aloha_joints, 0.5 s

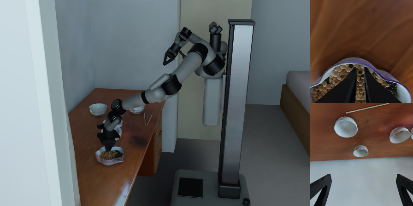R joints 51 82 116 -136 28 -66 -91, 272 -240 370, 55 7 -83, -1 100 8, 89. L joints -48 42 -56 -66 16 37 -46, 510 305 33, 12 -15 -98, -80 -60 0, 10. Camera 70 1790 845, 12 -93 -34, -99 -13 0
[-0.832, 0.725, -0.985, -1.148, 0.286, 0.640, -0.809, 0.11, 0.898, 1.437, 2.022, -2.370, 0.484, -1.150, -1.594, 0.99]

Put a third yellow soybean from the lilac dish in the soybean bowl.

[-0.821, 0.716, -0.978, -1.133, 0.277, 0.625, -0.803, 0.11, 0.898, 1.437, 2.022, -2.370, 0.484, -1.150, -1.594, 0.99]
